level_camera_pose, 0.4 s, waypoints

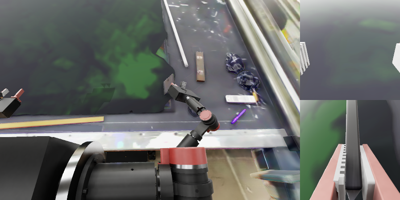R 136 660 412, -31 50 81, 87 50 2, 9. L -718 617 347, -4 33 94, 100 5 2, 70. Camera 759, 0 90 43, 100 0 0
R534665353469550581587550502009 L321654337496533594600505502070

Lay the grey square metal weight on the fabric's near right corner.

R531666349466549580583555501000
